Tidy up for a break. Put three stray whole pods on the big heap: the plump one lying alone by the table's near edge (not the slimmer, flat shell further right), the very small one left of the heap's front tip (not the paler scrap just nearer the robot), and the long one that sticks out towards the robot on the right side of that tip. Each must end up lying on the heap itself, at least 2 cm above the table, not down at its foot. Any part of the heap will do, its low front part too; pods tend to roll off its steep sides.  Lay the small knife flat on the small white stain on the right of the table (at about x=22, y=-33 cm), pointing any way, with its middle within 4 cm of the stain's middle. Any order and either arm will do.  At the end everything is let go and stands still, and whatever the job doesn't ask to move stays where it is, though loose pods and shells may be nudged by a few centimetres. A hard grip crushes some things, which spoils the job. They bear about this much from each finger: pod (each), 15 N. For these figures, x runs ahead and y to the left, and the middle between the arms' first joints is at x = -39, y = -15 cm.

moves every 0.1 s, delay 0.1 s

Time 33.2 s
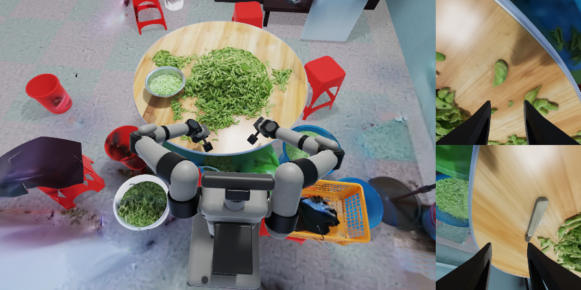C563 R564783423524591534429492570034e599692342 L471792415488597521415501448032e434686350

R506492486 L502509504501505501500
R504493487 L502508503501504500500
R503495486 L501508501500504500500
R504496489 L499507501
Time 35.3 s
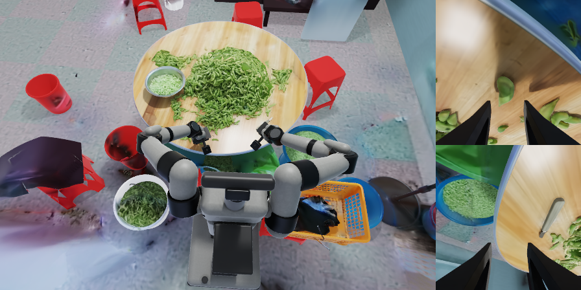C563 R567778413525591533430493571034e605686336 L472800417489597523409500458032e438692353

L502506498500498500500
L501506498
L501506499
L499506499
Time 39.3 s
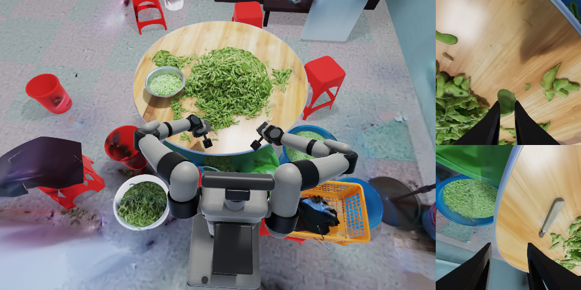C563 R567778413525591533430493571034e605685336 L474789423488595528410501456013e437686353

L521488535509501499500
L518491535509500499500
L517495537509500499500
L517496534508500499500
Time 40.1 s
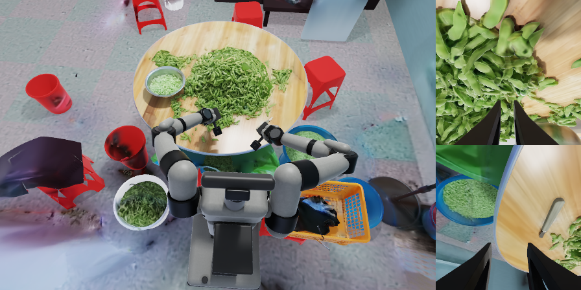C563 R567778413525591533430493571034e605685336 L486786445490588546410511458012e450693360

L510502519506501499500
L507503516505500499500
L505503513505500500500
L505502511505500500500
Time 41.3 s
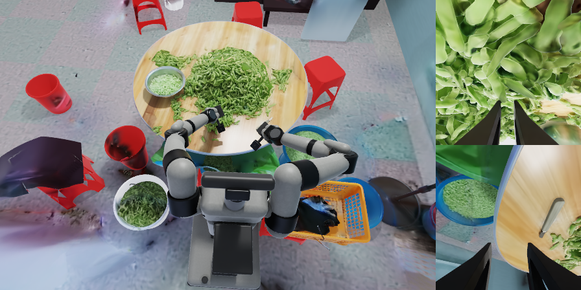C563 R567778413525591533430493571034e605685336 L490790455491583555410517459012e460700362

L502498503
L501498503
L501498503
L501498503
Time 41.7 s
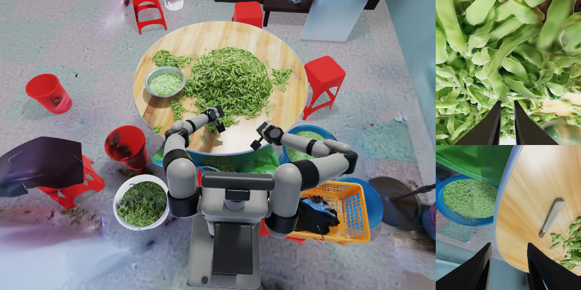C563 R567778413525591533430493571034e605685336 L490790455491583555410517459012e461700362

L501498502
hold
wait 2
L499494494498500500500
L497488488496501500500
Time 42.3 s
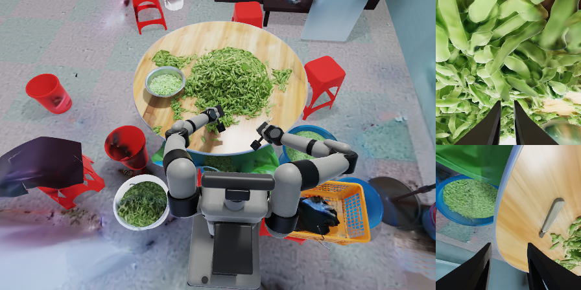C563 R567778413525591533430493571034e605685336 L491790455491583556410518460012e460699362

L491489476493501501500
L482491469491500502500
L480496469491499502500
L480500468492500502519
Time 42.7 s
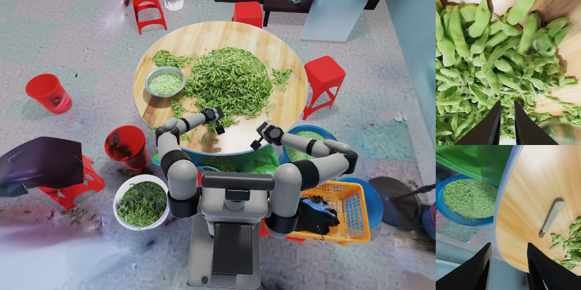C563 R567778413525591533430493571034e605685336 L490786448493586550409515461012e453694360

L483502465493500501519
L484505461492500501513
L485503475494499501500
L485506477494499501500
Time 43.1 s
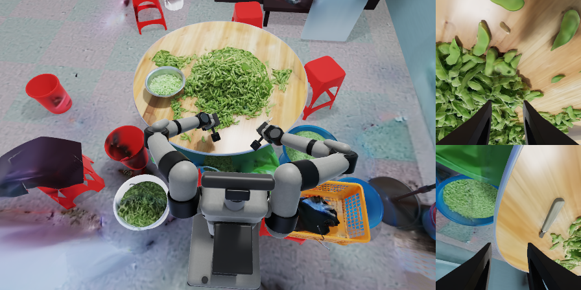C563 R567778413525591533430493571034e605685336 L484787434492591540408509461030e443689356

L487510472493500501500
L488514468492501501500
L488513473494500501500
L491508484496499501500
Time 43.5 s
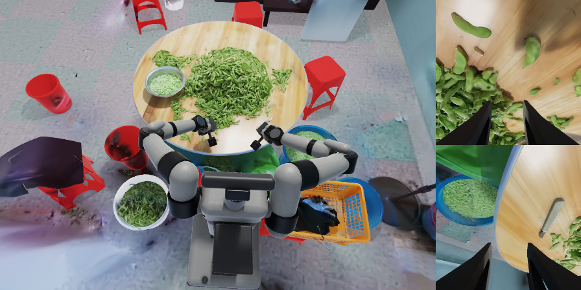C563 R567778413525591533430493571034e605685336 L480789426491593535408506461030e440688354

L495510488496499500500
L496513490495499500500
L497515489494500500500
L496513492495500500500
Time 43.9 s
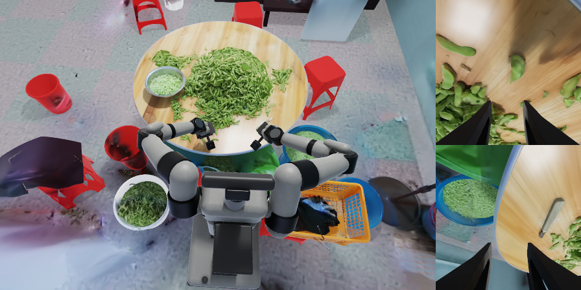C563 R567778413525591533430493571034e605685336 L479792422491595531408504461030e439688354

L500508494497500500500
L500506496
L500506496498499500500
L499507495497499500500
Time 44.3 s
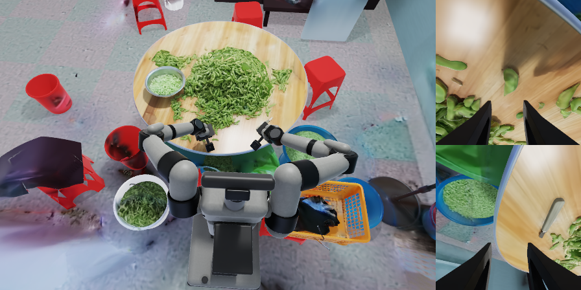C563 R567778413525591533430493571034e605685336 L478796420490596527408501462030e440690354

L498506495497500500500
L499506496
L499504497
L500502498
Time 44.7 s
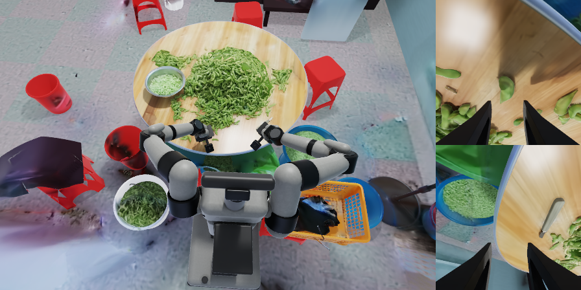C563 R567778413525591533430493571034e605685336 L477798419490596525408500462030e440691354

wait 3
L501503499
L502505499499501500500
L501504499
L502504500
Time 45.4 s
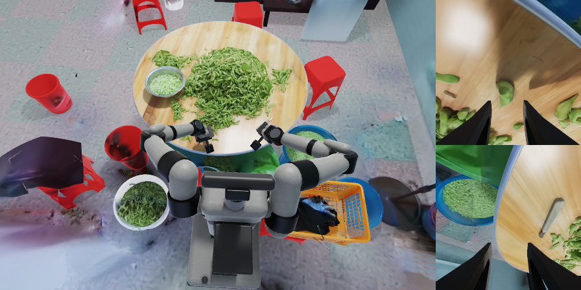C563 R567778413525591533430493571034e605685336 L477799419490597524407500462030e440692354

L500504501500501500500
L500504500
L500505500
L500505501
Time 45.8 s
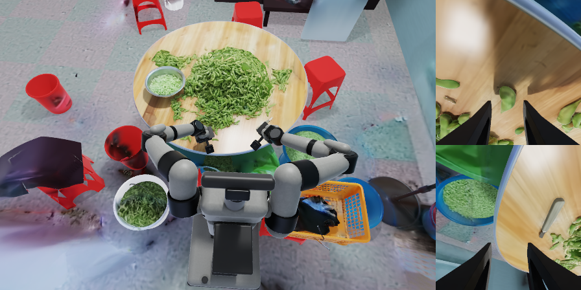C563 R567778413525591533430493571034e605685336 L477801419490597524407500463030e441693355

L500505500
L500505499
L500506500
L499506500
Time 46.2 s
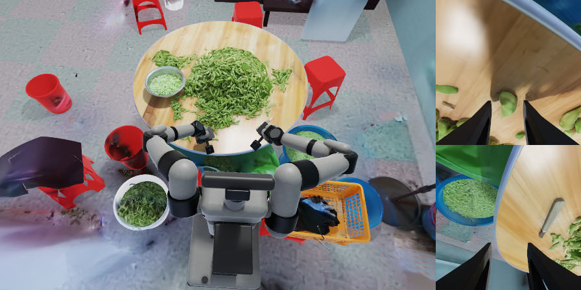C563 R567778413525591533430493571034e605685336 L477802419491597524407500463030e442694355

L500506500
L500505501
L500500500
L500500500
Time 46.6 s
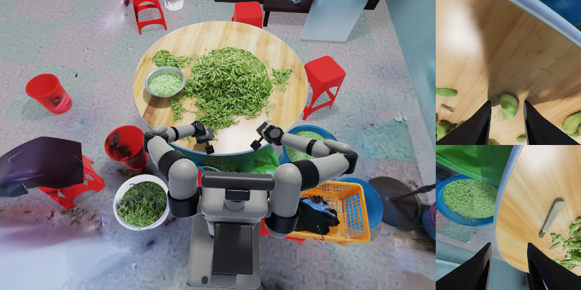C563 R567778413525591533430493571034e605685336 L478803419491597524407500463031e442695355

L500503499
L499502498
L499503499
L499503499
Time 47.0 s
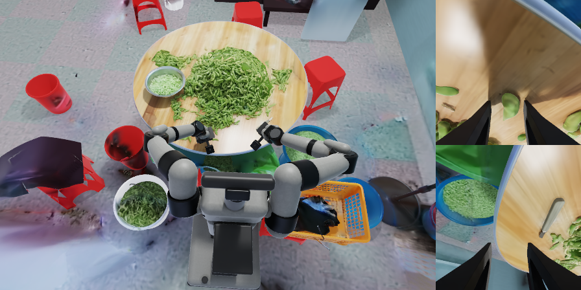C563 R567778413525591533430493571034e605685336 L478803420491597524407500463031e443695355

L499503499500500500480
L500502499500500500480
L500501498500500500488
L499500499
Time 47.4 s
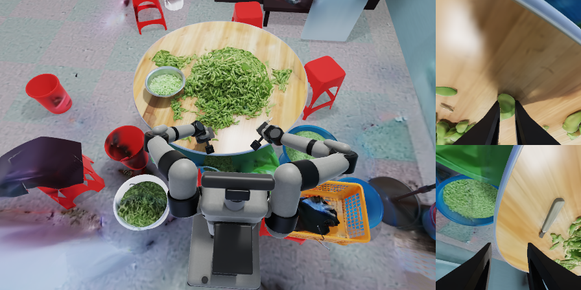C563 R567778413525591533430493571034e605685336 L478803420491597524407500463014e443695355

L499500499
L499500499
L499491498
L498482499
L497467506
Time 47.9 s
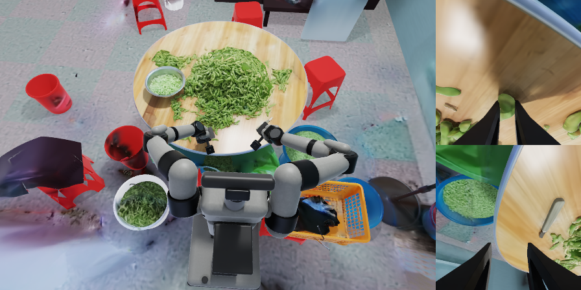C563 R567778413525591533430493571034e605685336 L478803419491597524407501464014e442694355

L495457513
L496471510
L498488505
L499501497
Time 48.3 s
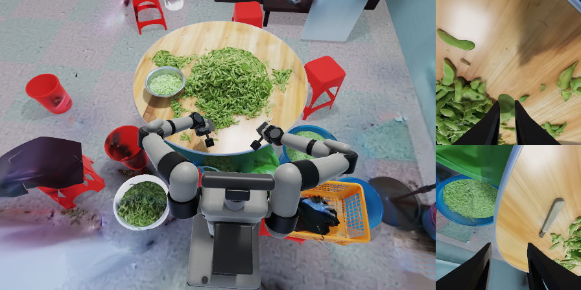C563 R567778413525591533430493571034e605685336 L478789423491596526407501463014e440686354

L498503495
L498503496
L499503496
L499502497
L499501498
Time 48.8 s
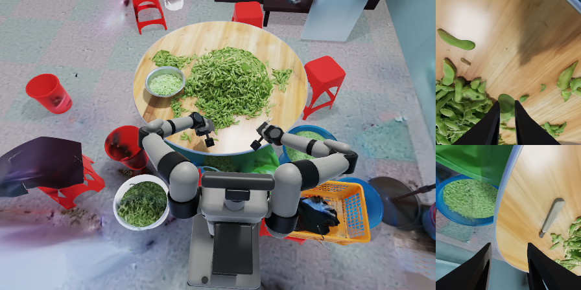C563 R567778413525591533430493571034e605685336 L478789423491596525407501463014e440686354

hold
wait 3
L504494511505500500500
L509488522510500500500
L515487532512501499500
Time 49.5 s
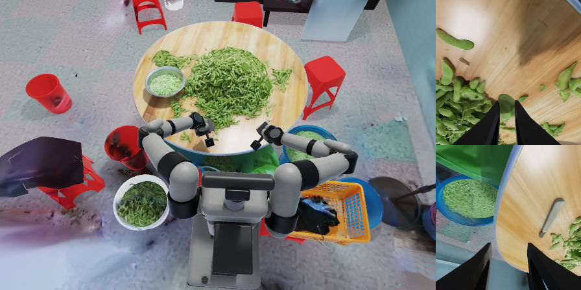C563 R567778413525591533430493571034e605685336 L477789424490596527408501462014e440686355

L520488536511502499500
L522489540511501499500
L519494541511500499500
L517500536509501499500
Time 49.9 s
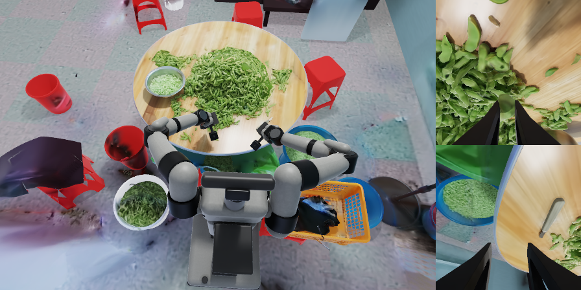C563 R567778413525591533430493571034e605685336 L483785437491591540407507463014e445688357

L516502529508501499500
L515501524507501499500
L512503520506501499500
L508504517506501499500
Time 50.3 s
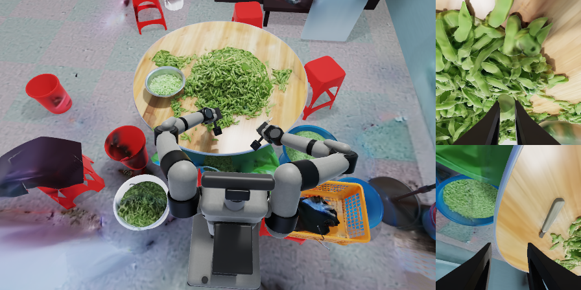C563 R567778413525591533430493571034e605685336 L488786447492587548407510465014e452693360

L506505514505500499500
L505504511505500500500
L505502510504500500500
L506501509504501499500
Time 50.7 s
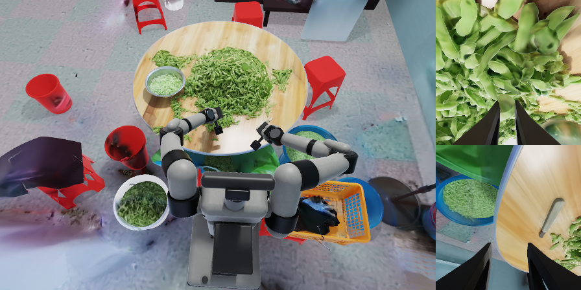C563 R567778413525591533430493571034e605685336 L489789451491585552407512465014e456696361

L505500509504501499500
L504500509503500500500
L503500509503500500500
L505499508503501499500
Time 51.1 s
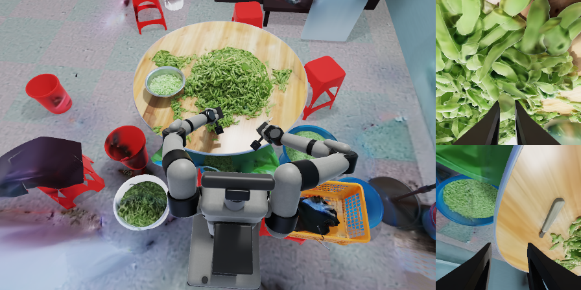C563 R567778413525591533430493571034e605685336 L490790453491583555407513465014e459698362

L504499506
L503499504
L503498503
L503498503
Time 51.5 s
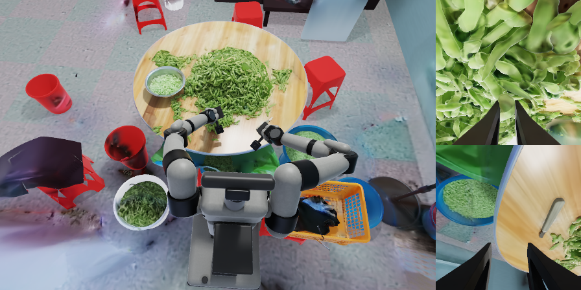C563 R567778413525591533430493571034e605685336 L490790454492583556407514466014e460698362

L503498503
L503498503
L503498503
L502499502
hold
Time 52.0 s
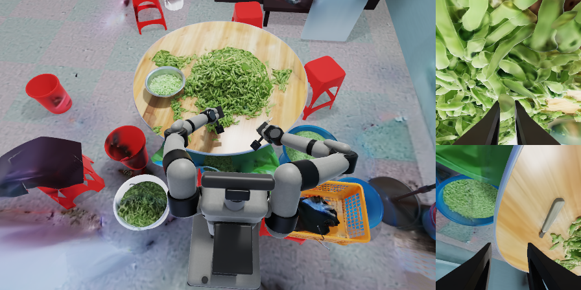C563 R567778413525591533430493571034e605685336 L491790454493582556407515466014e460699362

hold
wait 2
L499499500500499500507
L499499500500499500507
L500500500500500500505
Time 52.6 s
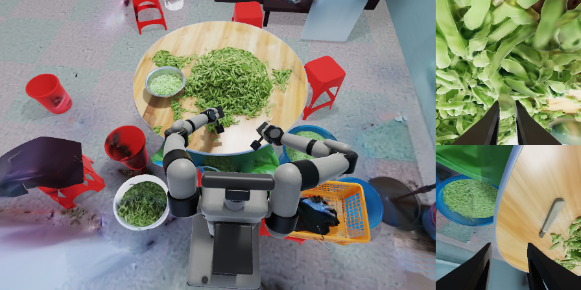C563 R567778413525591533430493571034e605685336 L491790455493582557407515466015e460699362

hold
hold
hold
L497493496499503501500
L495486493498506502500
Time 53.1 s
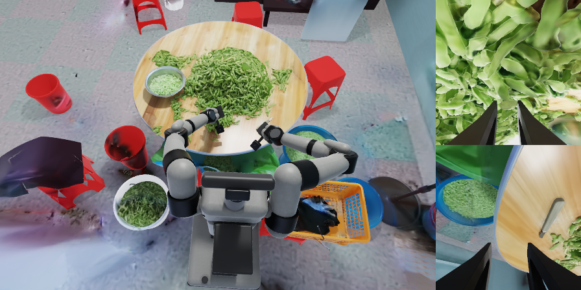C563 R567778413525591533430493571034e605685336 L491790454493582557407515467019e459698362

L483483487496509503500
L471484483495510504500
L471489484496508503500
L470497484496507502507
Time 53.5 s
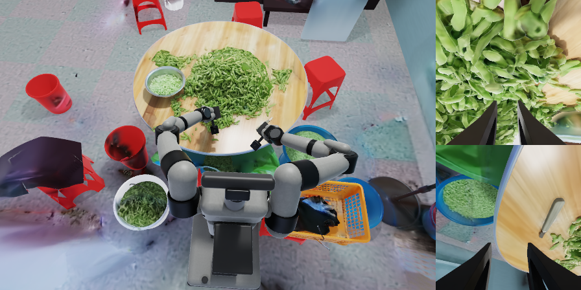C563 R567778413525591533430493571034e605685336 L485784449497585553403510478019e452691360

L473502480496509502507
L472504477495510503505
L469511480496510504500
L472514485497510503500
